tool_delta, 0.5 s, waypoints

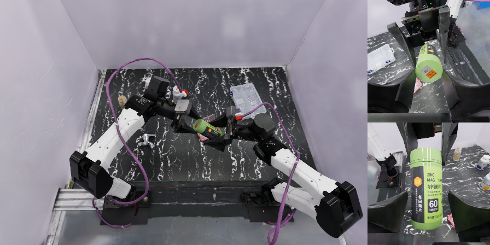R 83 708 361, -99 3 17, 17 6 98, 79. L 38 659 369, 93 26 -26, -30 12 -95, 49. Camera 952, -1 87 50, 100 2 0

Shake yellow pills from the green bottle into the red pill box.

R501506497497501493501 L489497492505494488455
